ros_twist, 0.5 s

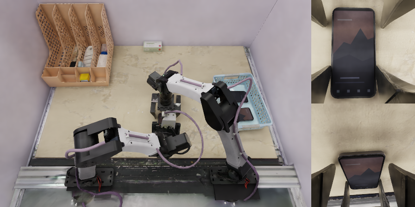R 281 -26 18, -1 -4 -100, -9 -99 5, 88. L 199 -21 19, 80 -5 -60, -6 -100 0, 70. Camera -111 33 859, 48 -1 -88, -2 -100 1

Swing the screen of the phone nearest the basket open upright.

right_twist: {linear: {x: 0.000, y: 0.000, z: 0.002}, angular: {x: 0.00, y: 0.00, z: 0.00}}
right_gripper: {position: 0.088}
left_twist: {linear: {x: 0.000, y: 0.000, z: 0.000}, angular: {x: -0.01, y: 0.00, z: 0.00}}
left_gripper: {position: 0.028}
